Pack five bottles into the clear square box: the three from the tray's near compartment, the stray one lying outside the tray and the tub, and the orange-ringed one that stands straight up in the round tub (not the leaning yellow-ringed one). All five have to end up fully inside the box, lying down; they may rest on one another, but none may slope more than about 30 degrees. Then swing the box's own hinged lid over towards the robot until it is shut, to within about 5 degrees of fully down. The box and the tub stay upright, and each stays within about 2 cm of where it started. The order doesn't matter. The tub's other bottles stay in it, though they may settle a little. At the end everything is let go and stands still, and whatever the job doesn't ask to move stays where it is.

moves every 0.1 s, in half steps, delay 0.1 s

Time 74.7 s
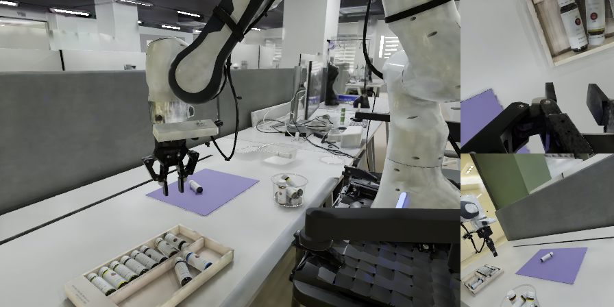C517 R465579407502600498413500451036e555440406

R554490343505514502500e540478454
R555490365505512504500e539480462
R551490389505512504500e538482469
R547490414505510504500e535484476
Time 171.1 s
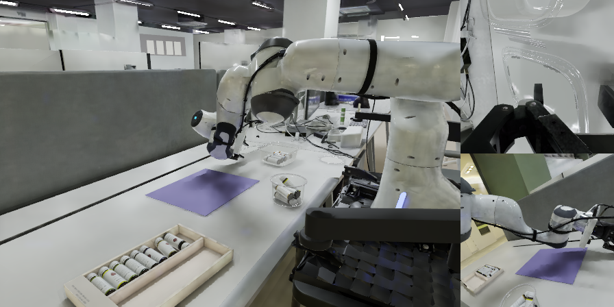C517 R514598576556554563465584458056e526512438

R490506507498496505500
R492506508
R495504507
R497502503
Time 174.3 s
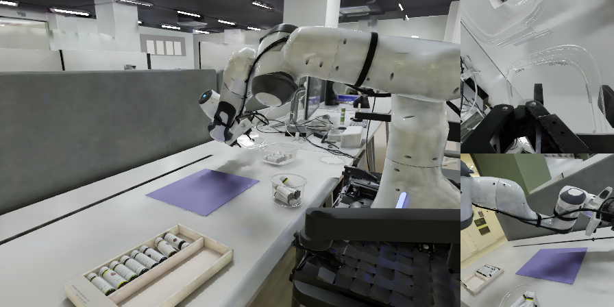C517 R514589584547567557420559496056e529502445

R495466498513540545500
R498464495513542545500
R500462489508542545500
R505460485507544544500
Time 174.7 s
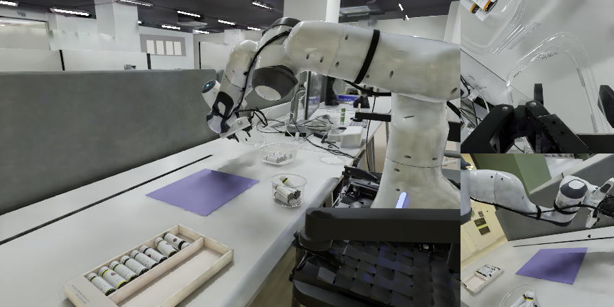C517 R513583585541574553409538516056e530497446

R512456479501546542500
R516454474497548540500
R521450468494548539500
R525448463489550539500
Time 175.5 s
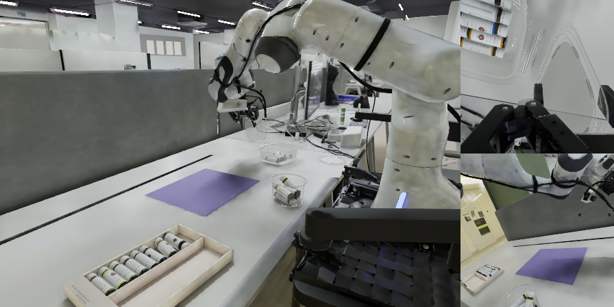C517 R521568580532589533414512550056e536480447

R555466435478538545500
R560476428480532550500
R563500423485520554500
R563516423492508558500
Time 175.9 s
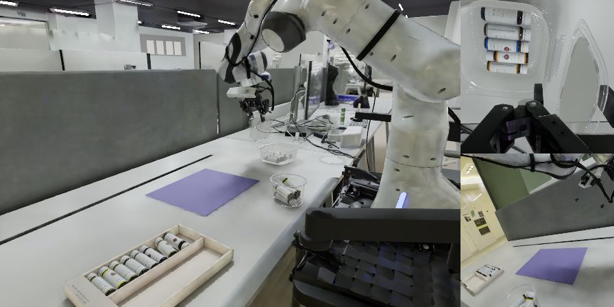C517 R530563574517596521422500562056e542468447

R562534425501500557500
R562544425505496557500
R560554428508496552500
R560556435510496546500
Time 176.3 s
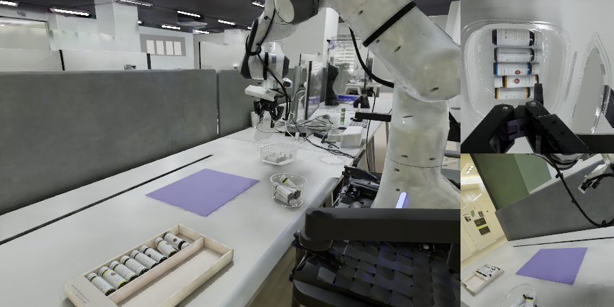C517 R539570566490597522423479560056e551456447

R555554446511500540500
R549550458510502531500
R543544467507504523500
R533530480505506513500
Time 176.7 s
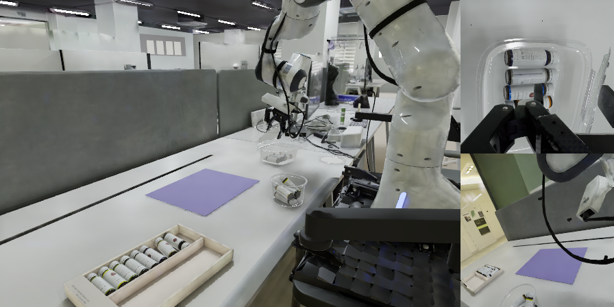C517 R544578560473593525426463556056e560451450

R531528485504508511500
R527526488505508509500e521498516
R529528489505508509500e520500515
R533528489503508508500
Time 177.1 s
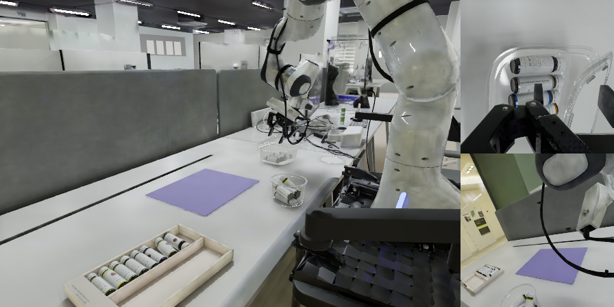C517 R545581558468591527428458555056e562450452

R535526489503510508500
R535524491502510505500
R535526491502510505500
R533526490502510505500
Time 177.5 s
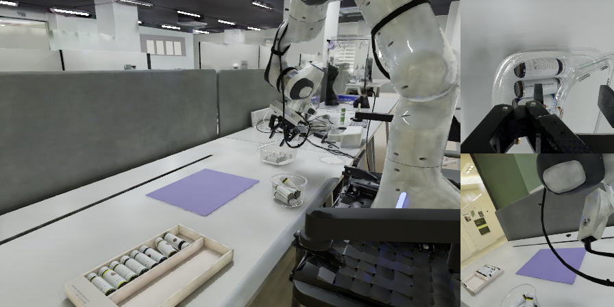C517 R546583558464589528430454554056e564450454

R533524490501508503500
R532522492499508502500
R529518493500510500500
R527516494500510500500
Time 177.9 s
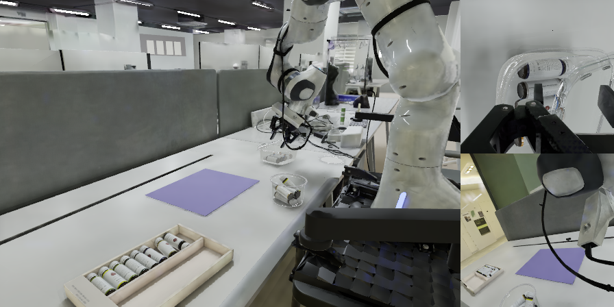C517 R547584557463588529430453554056e565451454

R527516494500510500500
R528516495498510499500
R526514496498508499500
R521510498
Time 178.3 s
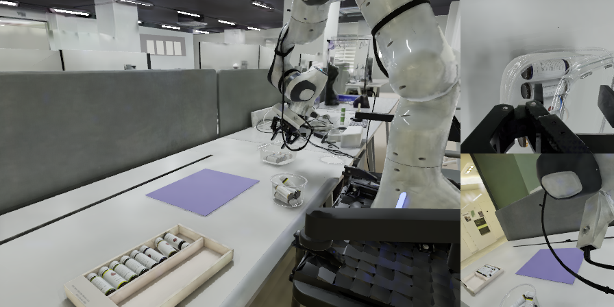C517 R548586556463588530432453556056e565451454

R513506501
R507504503
R503504503
R500504504
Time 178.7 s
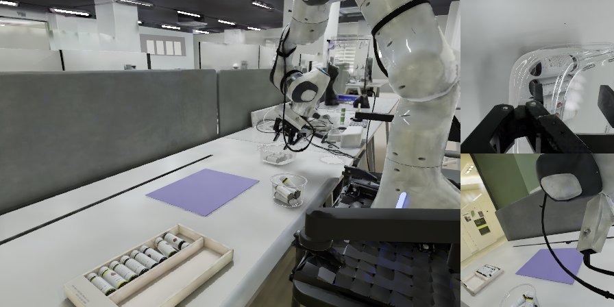C517 R550586556464588530433453557056e565451455

R498504504
R498502504
R497502503
R496500505
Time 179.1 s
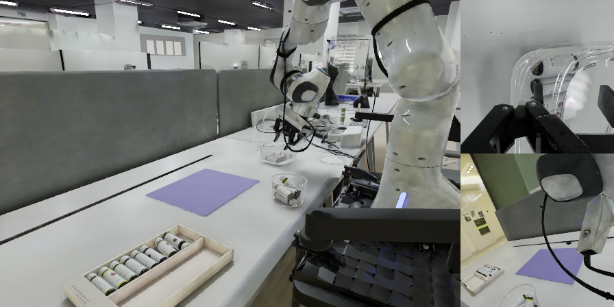C517 R551586556464588530433453557056e565451455

R496500505
R496500505
R497500503
hold
hold
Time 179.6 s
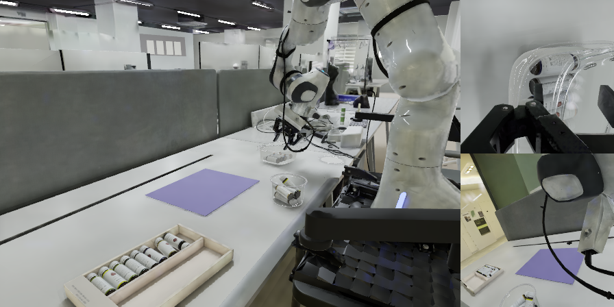C517 R550586557464588530432453557056e565451455

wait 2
R511500490
R522500481
R530498472
R535498465
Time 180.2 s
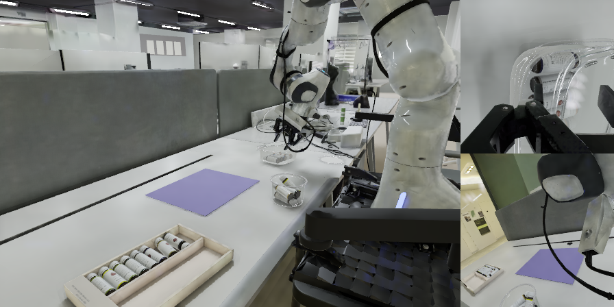C517 R553587556465589531433454557056e565451455

R531484464
R525470463
R517438466
R513412466
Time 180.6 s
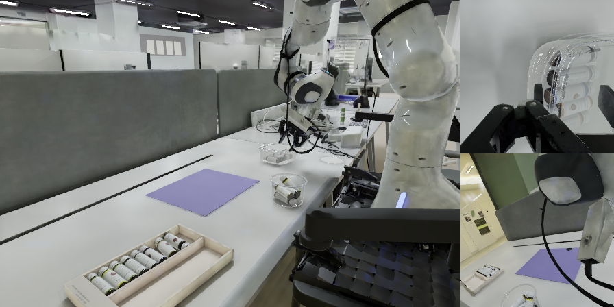C517 R556587555466589531433454558056e567449453

R506382466
R502362466
R498392464
R497428463
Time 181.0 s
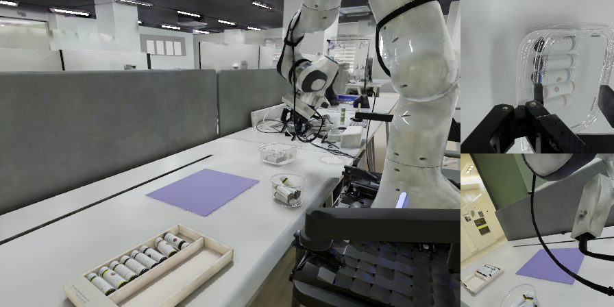C517 R557571555465588532432453556056e571442448

R499468462
R504490467
R504498471
R502496475
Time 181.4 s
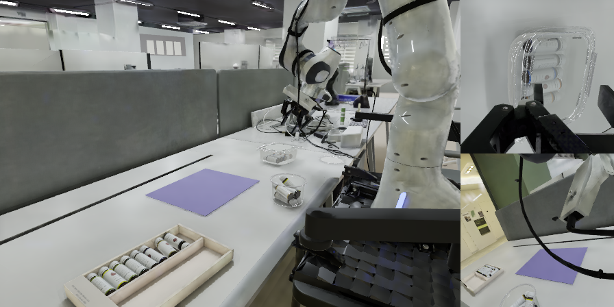C517 R557568553464588531432453557056e575438444

R502492481
R499488487
R499490493
R499494497
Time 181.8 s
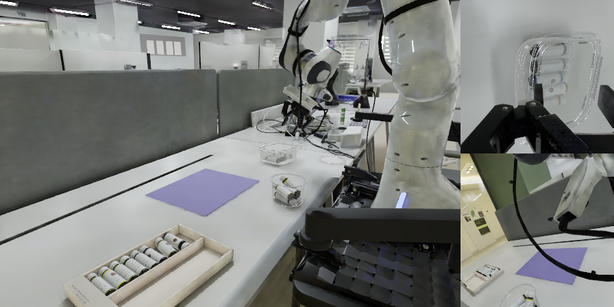C517 R557567551464588530433453557056e576438443

hold
hold
R500504504
R500504504
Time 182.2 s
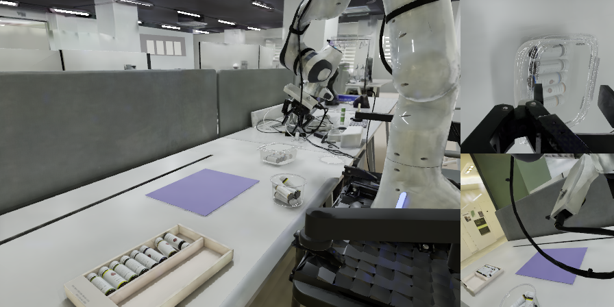C517 R557567550464588530433453557056e577437442

R500504504
R500504504
R500504504
R500504504
R500504504
R500504504
R502504505
R502504505
R502502505
R502500505
R500500504
hold
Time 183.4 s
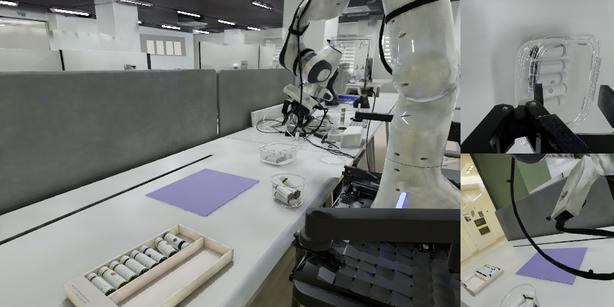C517 R557567550464588530432453557056e576437442

hold
hold
hold
hold
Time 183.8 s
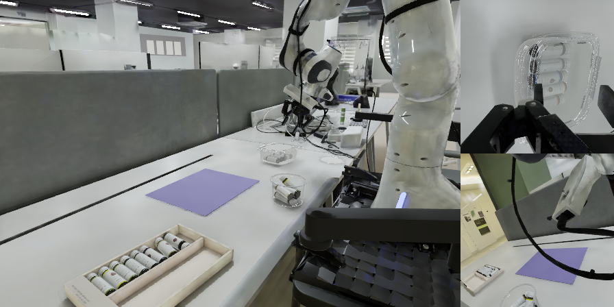C517 R557567551464588530432453557056e576437443

done
